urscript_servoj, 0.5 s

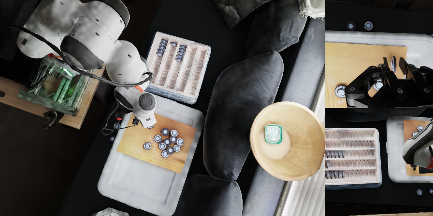R joints -7 39 -7 -144 3 172 -19, 343 -114 -126, -20 -1 -98, -3 100 0, 32. Camera 553 -318 1200, -7 20 -98, 94 34 0
servoj([-0.1306, 0.6788, -0.1198, -2.5063, 0.0577, 2.9943, -0.3233])
rq_move(162)

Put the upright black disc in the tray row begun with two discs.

servoj([-0.1358, 0.6846, -0.1085, -2.5057, 0.0500, 3.0259, -0.3277])
rq_move(161)
